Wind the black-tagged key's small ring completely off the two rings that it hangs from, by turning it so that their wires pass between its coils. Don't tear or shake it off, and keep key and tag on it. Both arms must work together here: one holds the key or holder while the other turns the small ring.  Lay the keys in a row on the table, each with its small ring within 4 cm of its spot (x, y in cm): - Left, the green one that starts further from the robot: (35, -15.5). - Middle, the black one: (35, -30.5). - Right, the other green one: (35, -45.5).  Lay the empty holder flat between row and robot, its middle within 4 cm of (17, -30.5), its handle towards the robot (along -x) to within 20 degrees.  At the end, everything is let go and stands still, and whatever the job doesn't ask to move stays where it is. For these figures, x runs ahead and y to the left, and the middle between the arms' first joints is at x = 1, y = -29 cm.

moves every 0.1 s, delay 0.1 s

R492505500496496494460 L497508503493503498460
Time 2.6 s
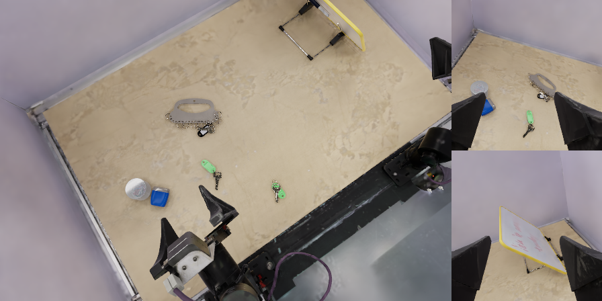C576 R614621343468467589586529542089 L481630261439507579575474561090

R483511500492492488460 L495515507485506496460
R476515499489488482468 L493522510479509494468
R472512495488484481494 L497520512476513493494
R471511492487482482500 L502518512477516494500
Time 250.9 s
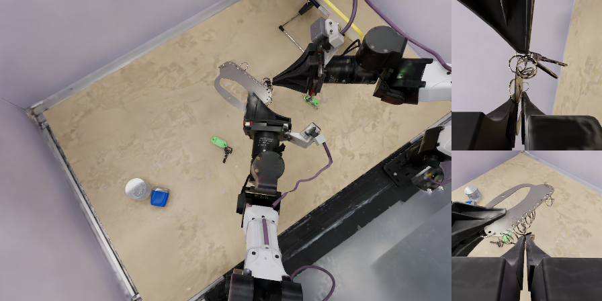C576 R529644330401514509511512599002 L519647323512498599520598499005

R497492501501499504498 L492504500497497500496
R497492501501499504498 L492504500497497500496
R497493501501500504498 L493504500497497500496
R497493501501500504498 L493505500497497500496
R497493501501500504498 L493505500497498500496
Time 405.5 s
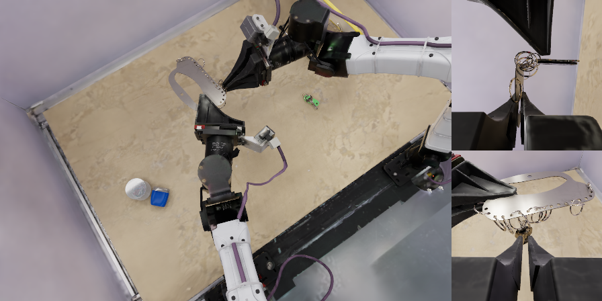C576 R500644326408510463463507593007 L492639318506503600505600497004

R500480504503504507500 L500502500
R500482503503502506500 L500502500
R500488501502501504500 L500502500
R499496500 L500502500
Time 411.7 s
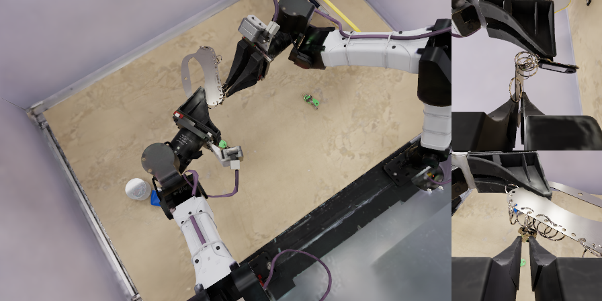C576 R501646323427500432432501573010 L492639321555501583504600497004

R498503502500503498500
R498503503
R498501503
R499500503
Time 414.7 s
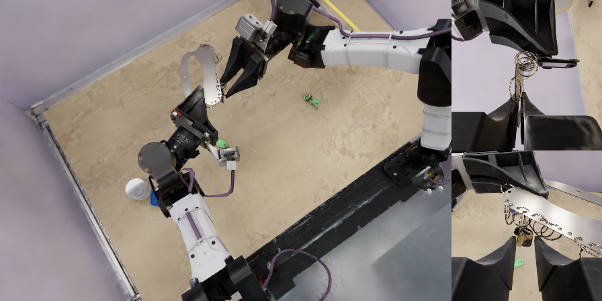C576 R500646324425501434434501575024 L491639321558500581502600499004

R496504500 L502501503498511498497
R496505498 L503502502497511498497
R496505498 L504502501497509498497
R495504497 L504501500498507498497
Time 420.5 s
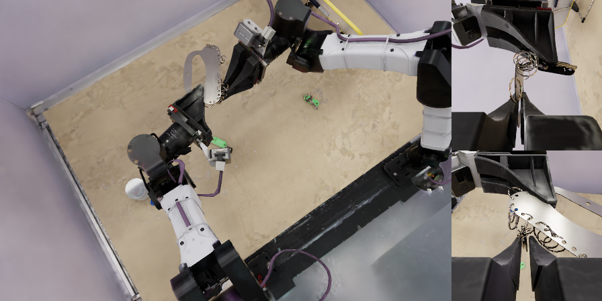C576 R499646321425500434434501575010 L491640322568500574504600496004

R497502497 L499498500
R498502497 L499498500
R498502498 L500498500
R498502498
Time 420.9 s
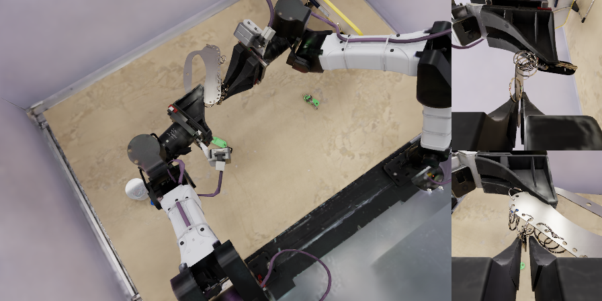C576 R499646321425500434434501575010 L491640322568500574504600496004

R498502499
R499502500
hold
hold
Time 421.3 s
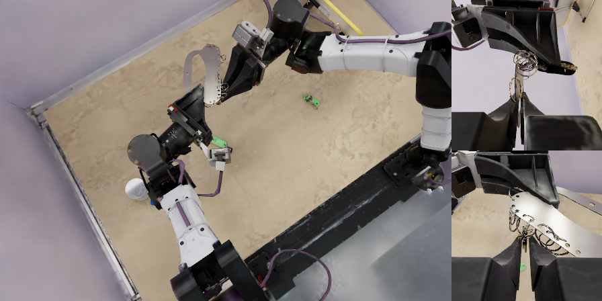C576 R498647320425501433433501575010 L491640322568500574504600497004

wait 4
R500498500
R501497500
R501497500
R501497500
R501496500500500500490
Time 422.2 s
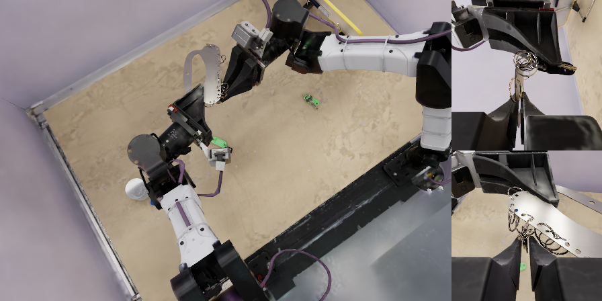C576 R498647321425501434434502575010 L491640322568500574504600497004

R501496500500500500490
R501496500
R501496500
R500496500
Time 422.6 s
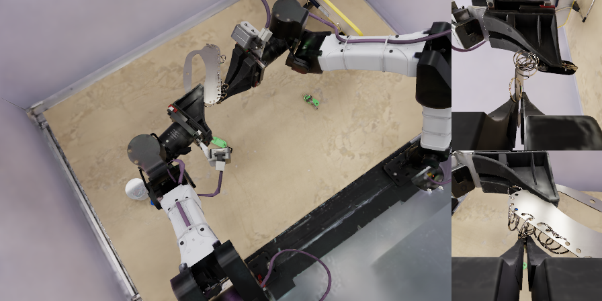C576 R498647321425501434434503575003 L491640322568500574504600497004

R500496500
R501496500
R501496500
R501497500
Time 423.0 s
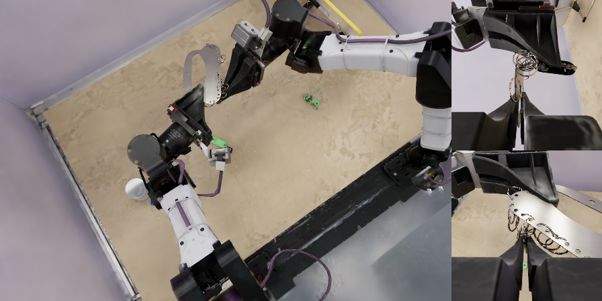C576 R498647321425501434434503575004 L491640322568500574504600497004

R501497500
R501497500
R501497500
R501497500
R501497500
R501497500
R501497500
R501497500
R501498500
R501497500
R501498500 L498499500
R500498500 L497499501
L496499501
L495499501
L494501502
L492501502
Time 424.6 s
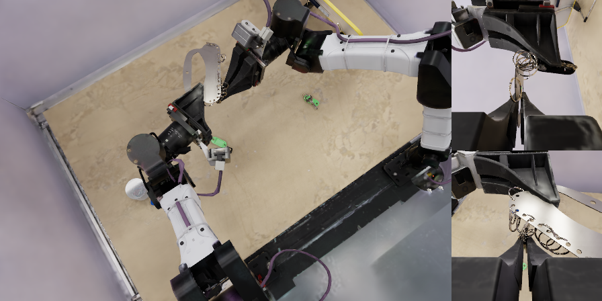C576 R498646320425501434434503575004 L491639322568499573503600498004

L490502502
R500502500 L489504503
R500502500 L490505503
R500503500 L490506503498498498497
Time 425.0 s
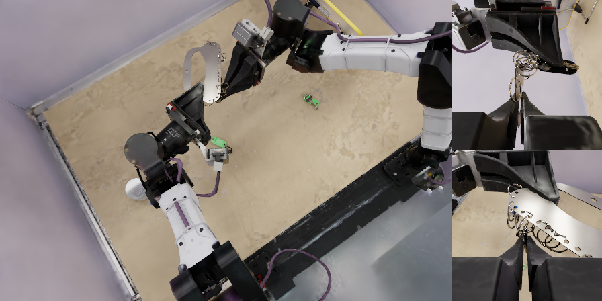C576 R498646321425501434434502575004 L491637322569499572502600499004

R500502500 L491506503497498498497
R500502500 L491506503498498498497
R500502500 L491506503498498498497
R500502500 L491506503498498498497
R500502500 L492506503498498499497
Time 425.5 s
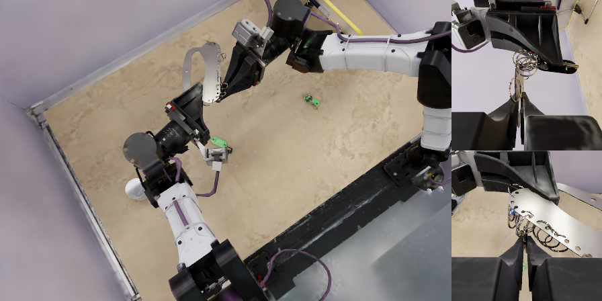C576 R498646321425501434434502575004 L491638322570499572503600498004

R500502500 L494504502
R501502499 L495504502
R501502499 L495503502
R501502499 L497503502
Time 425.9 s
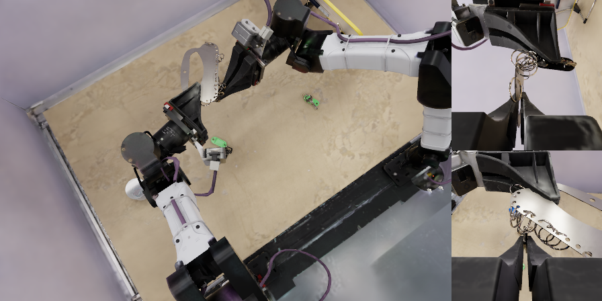C576 R498646321424501435435502576004 L489638322569499572504600497004

R501502498 L498502501
R501502497 L499501501
R501502498
R501502498
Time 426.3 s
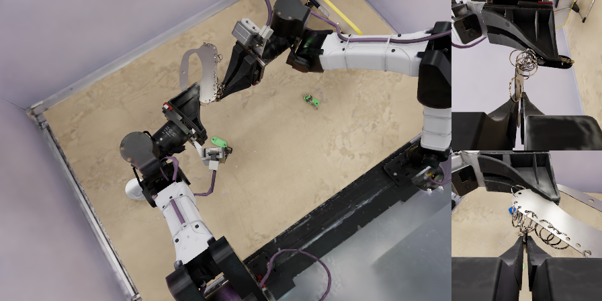C576 R498646321424501435435502576004 L489639322569500572504600497004

R501502498
R501502498
R501502498
R501502498
R501502498
R501502498
R500501499503499503496 L498498502
R499501500506499505496 L497498503
R498501501508499507496 L496497505
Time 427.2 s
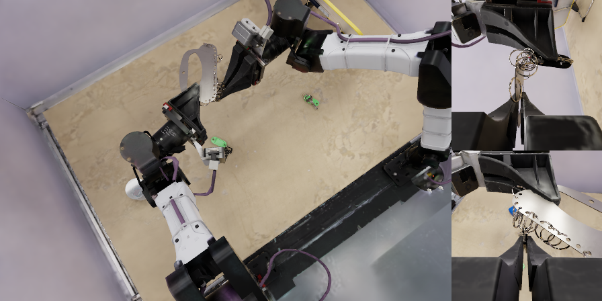C576 R498646321424501435435501576004 L489639322569500572504600496004

R498501501510499509496 L496497506
R498501501510499509496 L495496507
R498501501511499509496 L494496507
R497501500511498509496 L494496507
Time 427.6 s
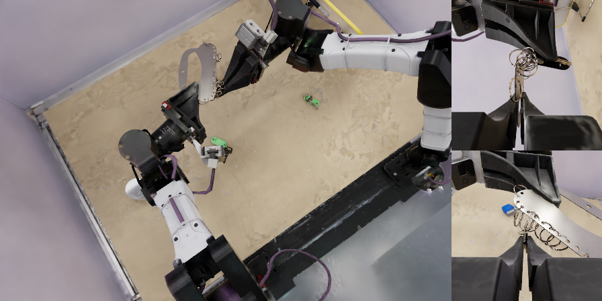C576 R497646322424501435436492576004 L488639323569500573504600496004

R497501499511498509496 L494496508
R498501498508498506496 L495496506
R499502497504498504496 L496497504
R500503496 L497499503
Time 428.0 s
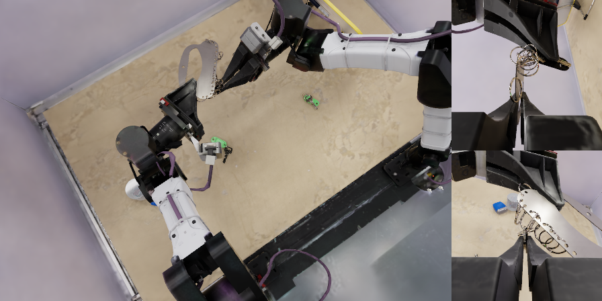C576 R497645324424501436437477574004 L487638325569500573504600496004

R500503495 L497498503
R500503496 L497499503
R500503495 L498499502
R500504495 L498500502
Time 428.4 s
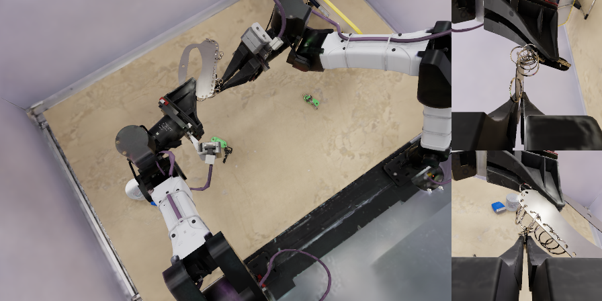C576 R496645324424500436437476574004 L487638325569500573504600496004

R500504496 L498500501
R500504496
R500504496
R501504496
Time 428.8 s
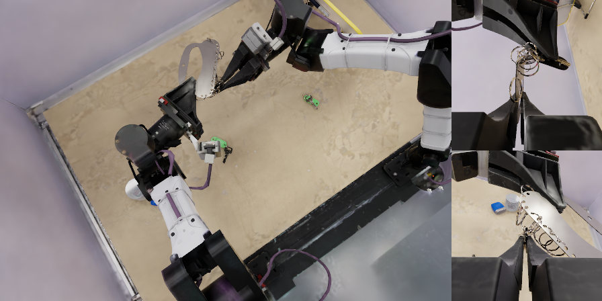C576 R496645324424500435437475574004 L487638325569500573504600496004

R501504496
R500503497
R500503497
R500503498
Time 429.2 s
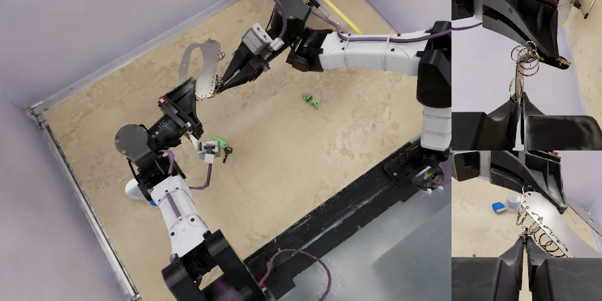C576 R497645324424500435437475573004 L487639325569500573504600496004

R500503498
R500503498
R500503498
R500503499
R500503499
R500503499
R500502500
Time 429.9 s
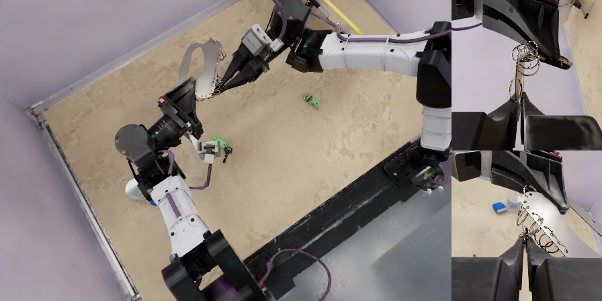C576 R496645323425500434436475573004 L487638325569500573504600496004

R500502500
R500502501
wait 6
R501502500498501497496 L500499498500495500497
R501502500496501495496 L500499497500491500497
R502502499493501493496 L500500495500487500497
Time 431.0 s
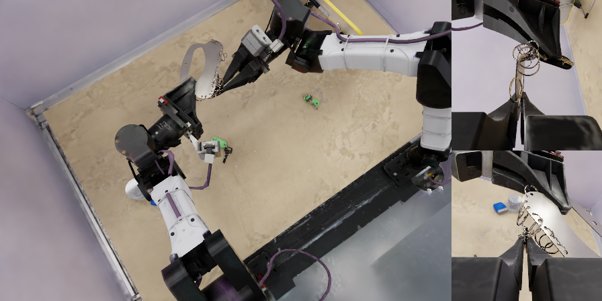C576 R497645323425500434436476573004 L487639325568500573504600496004

R502501499492501492496 L500497494501484500497
R502500499491501492496 L502495494501483501497
R502500499491501492496 L502494494502483502497
R502499499491501491496 L502494494502482502497
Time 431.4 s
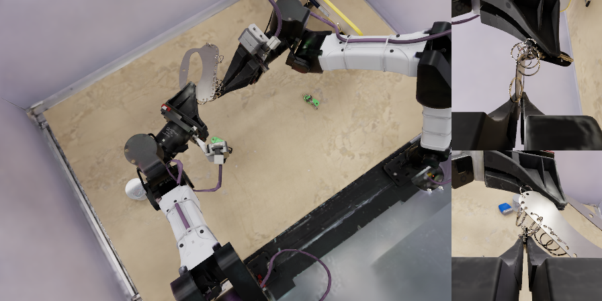C576 R497646322425500434435484574004 L486640324558501581506600495004

R502499499491501491496 L501494494502482502497
R502499499491501491496 L500495495501482502497
R503499498490501491496 L500494495501482502497
R502499499492501493496 L499495496502486503497
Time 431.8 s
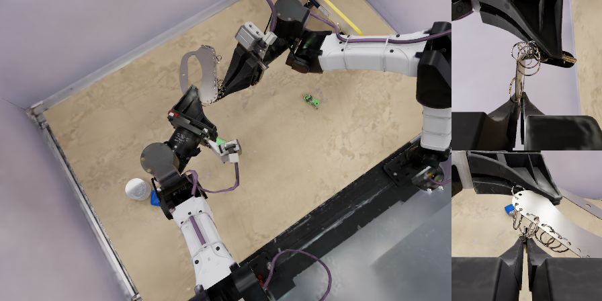C576 R498646321425501434434494575004 L487640322545501589506600495003

R501498501495501495496 L501496496502492502500
R500498502497501498496 L500496498502495503500
R500497502 L500496499502497502500
R500497502 L500496498502497502499
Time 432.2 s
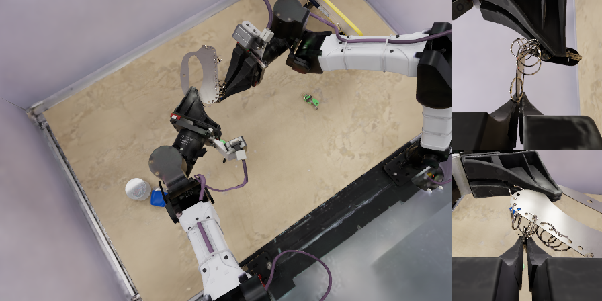C576 R498646321425501434434501575004 L487639322539502592506600495002

R500497502 L500496498502497503499
R500497502 L501496499502497502499
R500497502 L501496499502498502499
R500498502 L501496500
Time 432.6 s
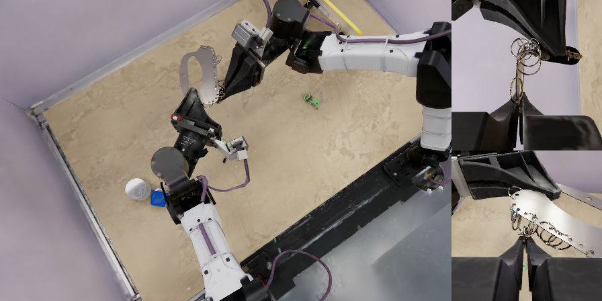C576 R498646321425501434434502575004 L487639321537502593505600496002

R500498502 L501497500
R500498501 L501497500
L501497500
L501498500
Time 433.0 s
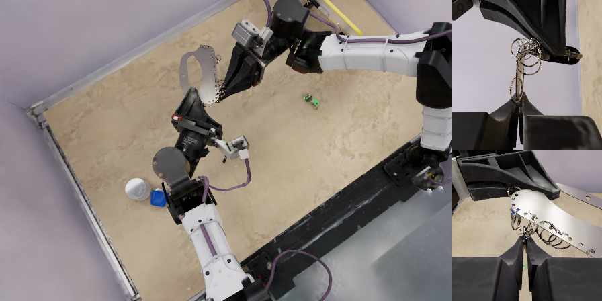C576 R498646321425500434434502575004 L487639321536502593505600496002

L501498500
L501498500
L501498500
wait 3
L500499498500497500499
L499499497500494500499
L498499495500491500499
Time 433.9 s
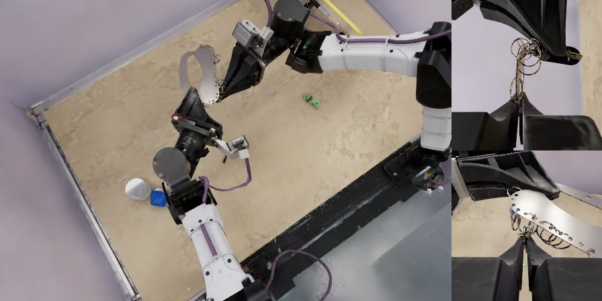C576 R498646321425500434434502575004 L487639321535501594504600497002

L497500494500490500499
L497500494500489500499
L496500494500489500499
L496500495500489500499
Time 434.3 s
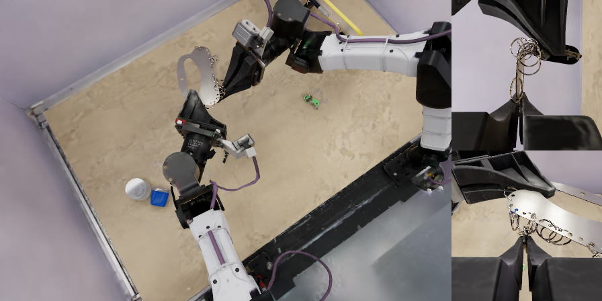C576 R498646321425500434434502575004 L487639320527501596504600498002

L495500495499489500499
L495500494499488500499
L494501494499488500499
L494501495499490500499
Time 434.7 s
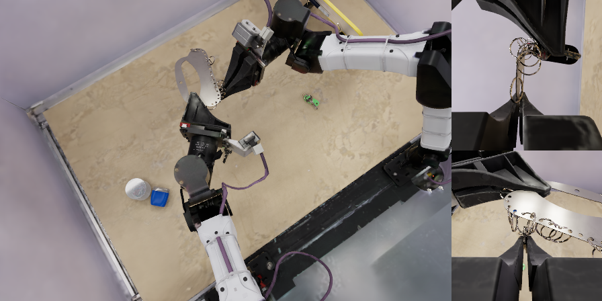C576 R498646321425500434434502575004 L487639318516502599504600498002

L494501497500494500499
L494500498500496500499
L494500499
L495500499
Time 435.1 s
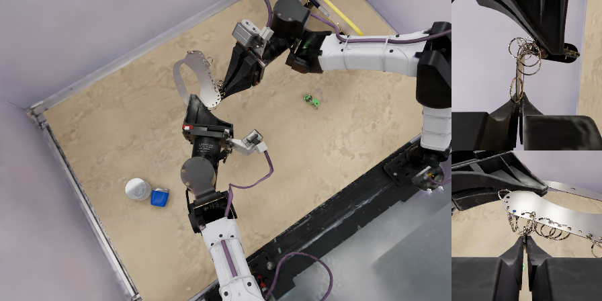C576 R498646321425500434434502575004 L487639318511502599504600498002

L495500499
L495499499
L496499499
L496499499
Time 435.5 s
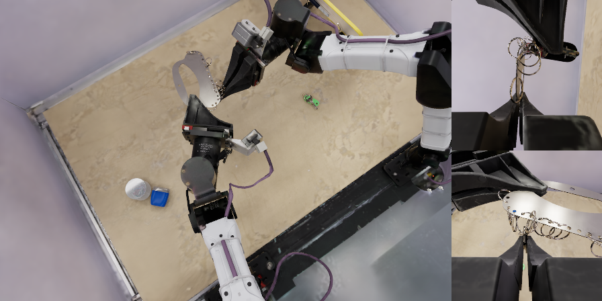C576 R498646321424500435435502576004 L487640318510502599504600497002

L496499499
L497499499
L497499499
L497499499
L497498499
L497498500
L498498500
L498498500
L498498500
L498498500
L498498500
L498498500
L498498500
L498498500
L499498500
L499498500
L499498500
L499498500
L499498499500495500499
L500498497500490500499
L500497496500486501499
L500497495501483501499
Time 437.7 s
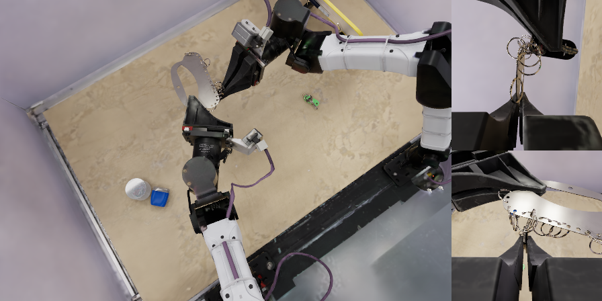C576 R498646321424500435435502576004 L486640317506503600504600497002

L499499494501482501499
L498499494501481500499
L498499494501480500499
L497499493501480500499
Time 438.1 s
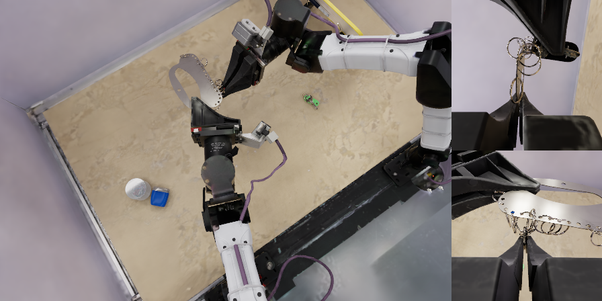C576 R498646322424500435435502576004 L488639317491503600503600497002

R501500498 L497499493501480501499
R501499497 L497498493501480501499
R501500497 L496498494501485501499
R501500497 L495498497501490500499
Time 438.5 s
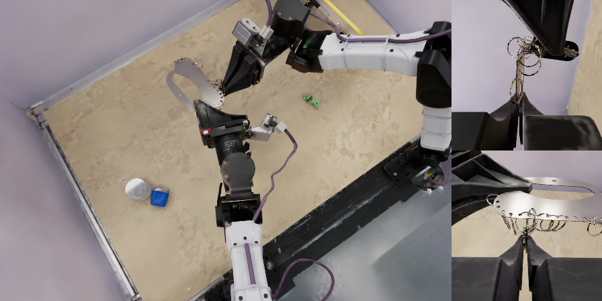C576 R498646322424500435435502576004 L489639315475504597502600497002

R501500497 L495497499502494500499
R501500497 L495497500502495500499
R501500497 L495497500502496500499
R501500497 L495497501502496500499
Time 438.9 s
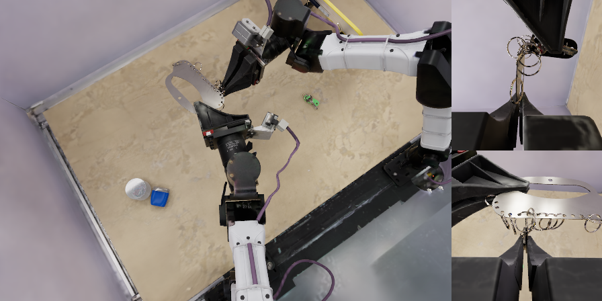C576 R498646322424500435435502576004 L489639314472504596502600496002

R501500497 L495497501502496500499
R501500497 L496497501502496500499
R501500497 L496497501502496500499
R501500497 L496497501502496500499
R501500497 L496497501502497500499
R501499497 L496497501502497500499
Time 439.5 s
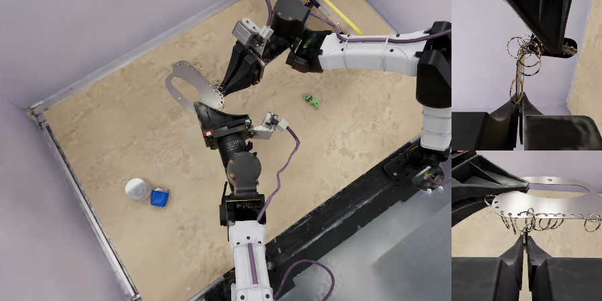C576 R498646322424500436436502576004 L488639314471504596502600496002

R501499497 L496497501502497500499
R501499497 L495497500502497500499
R501500497 L494497500502497500499
R501500497 L494497499502497500499
R501500497 L494497499502497500499
R501499497 L493497498502497500499
R501499497 L492497498502497500499
R501500497 L492497497502497500499
R501500497 L491497496502497500499
R501500497 L491497496502497500499
R501500497 L490497495502497500499
R501500496 L491496496502497500499
R501500496 L491496496502497500499
R502499496 L492496496503497500499
R502500496 L492495496503497500499
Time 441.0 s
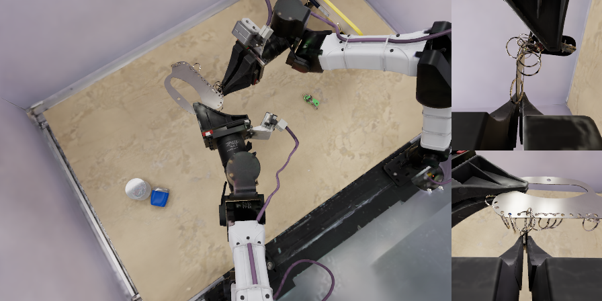C576 R498646322423500436436502577004 L488640314471505596501600495002

R502500496 L492495496503497500499
R502500496 L492495496503497500499
R502500496 L492495496503497500499
R502500496 L492495496503497500499
R502500496 L492495496503497500499
R502500496 L492495496503497500499
R502500496 L492495496503497500499
R502500496 L492495496503497499499
R502500496 L492495496503497499499
R502500496 L493496497503500499499
R502500496 L495496498503502499499
R502500496 L496496499503505499499
R502500495 L498496500503507499499
R502500495 L500496501503508499499
R502499495 L502496501503509499499
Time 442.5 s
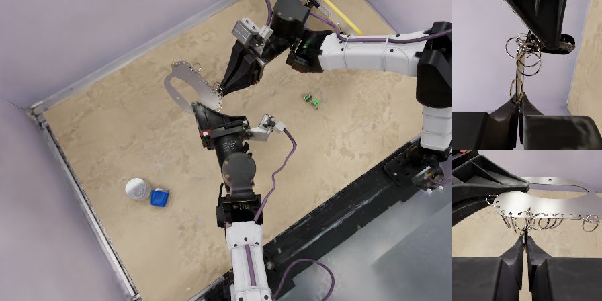C576 R497646322423500436436502577004 L487640314474505596501600495002

R502500496 L503496502504510499499
R502500496 L505497502504511499499
R502500496 L505497502503509499499
R502500496 L506496502503507499499
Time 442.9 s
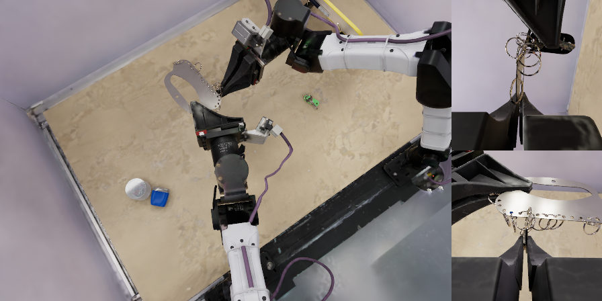C576 R497646322423500436436502577004 L487640315480506598501600495002

R502500496 L507496501503506499499
R502500496 L507496501503505499499
R502500496 L506496501504505499499
R502500496 L506496501503505499499
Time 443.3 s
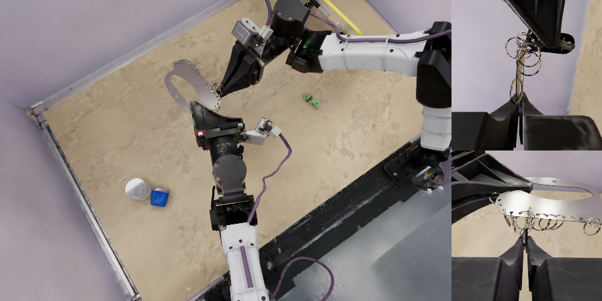C576 R497646322423500436436502577004 L487640315481505598501600495002

R502500496 L506496501503505499499
R502500496 L506496501503504499499
R502500497 L506497501503503499499
L504498501502502499499
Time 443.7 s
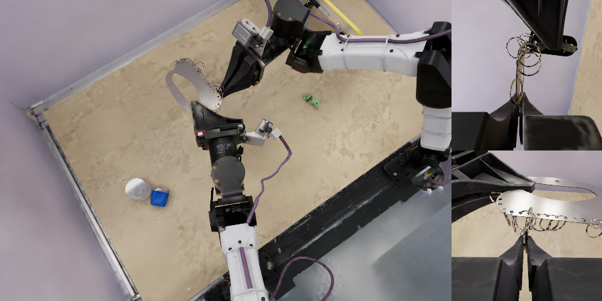C576 R498646321424500435435502576004 L487639315484504599501600496002

L503499501
L502500501
hold
hold
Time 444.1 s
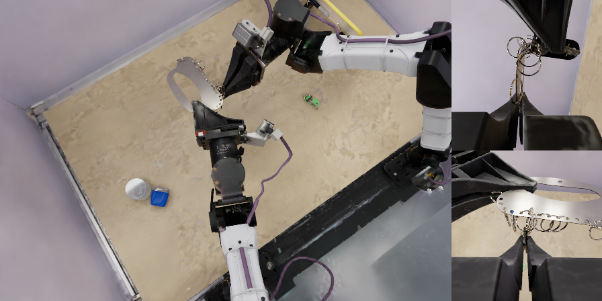C576 R498646321425500434434502575004 L488639315485503599502600498002

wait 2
R499500501500501499514
R499500501500501499509
R499500501500501500508
R495495507502505503500 L509511504495504500499
R492493511503507504500 L516518507492508499499
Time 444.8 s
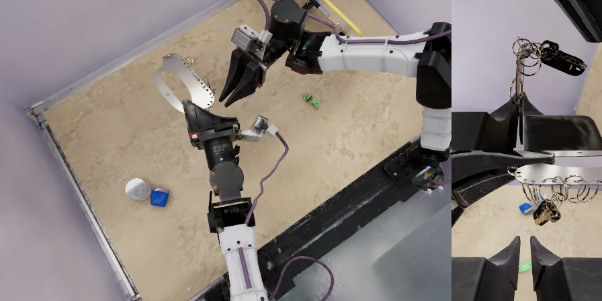C576 R500648318429502429430506571013 L483634313477495597501600506002

R492494512503507504500 L517519507491509499499
R493494511502507504500 L515519507491508499499
R496494513502506504500 L513519506492507499499
R499495513502505504500 L510515504493505499499
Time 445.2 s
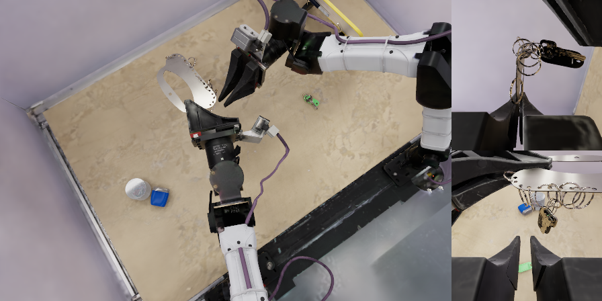C576 R500648318428502430431506572013 L484635314479496598501600504002

R504497512502503503500 L505511503495503500499
R506499511 L501507501497501500499
R508499513 L499503500
R509497512
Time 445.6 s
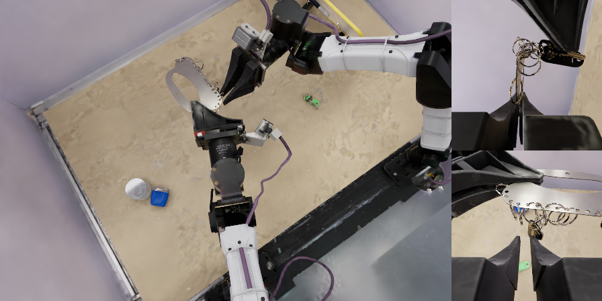C576 R499648320426501432432504574013 L487639315484502599502600498002

R508495509 L498499500
R509493508 L498499500
R509493507 L498499500
R508493506 L498499500
